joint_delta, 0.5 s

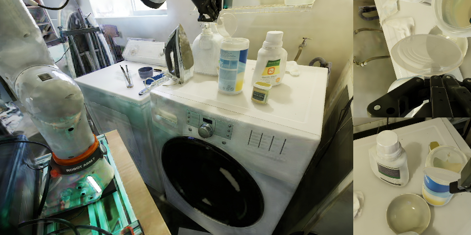R joints 15 -8 -2 -123 -30 153 -53, 646 128 271, 65 -9 -75, -76 0 -65, 0. Camera 90 -485 361, 38 73 -56, 86 -50 -8

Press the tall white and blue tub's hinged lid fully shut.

R510575407710772170194499
